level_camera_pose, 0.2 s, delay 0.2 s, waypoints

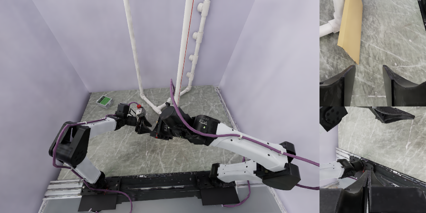R -46 524 271, -62 62 49, 75 64 14, 0. L -81 696 396, 95 30 -1, 6 -22 -97, 43. Camera 809, -2 78 63, 100 3 0
R488631318438562549575564514000 L480674349595530499506478403043

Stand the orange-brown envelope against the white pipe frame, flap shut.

done
